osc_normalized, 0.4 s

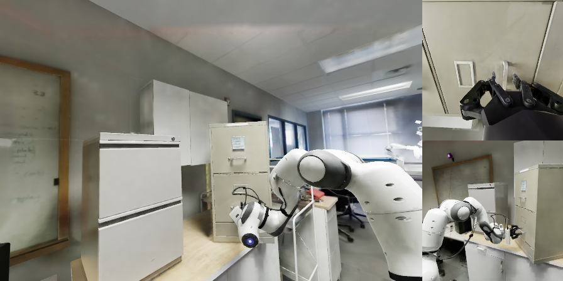R 717 -273 221, 70 -71 2, 1 -1 -100, 54. Camera 50 514 591, 77 -64 7, -64 -77 -4

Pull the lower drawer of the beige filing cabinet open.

[0.001, 0.000, 0.000, 0.001, -0.005, -0.005, 0.99]
